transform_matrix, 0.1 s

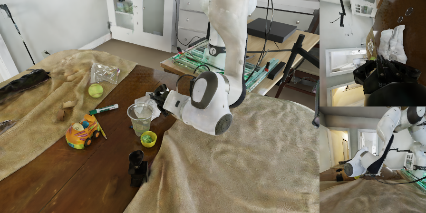R 521 18 91, -15 -95 -29, 4 29 -96, 8. Camera 1005 491 605, -57 -51 -64, -68 74 1
matrix: -0.988 0.039 -0.152 0.521 0.157 0.285 -0.946 0.018 0.007 -0.958 -0.288 0.091; gripper: 0.008

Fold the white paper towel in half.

matrix: -0.980 0.050 -0.193 0.520 0.199 0.281 -0.939 0.029 0.007 -0.959 -0.285 0.081; gripper: 0.000
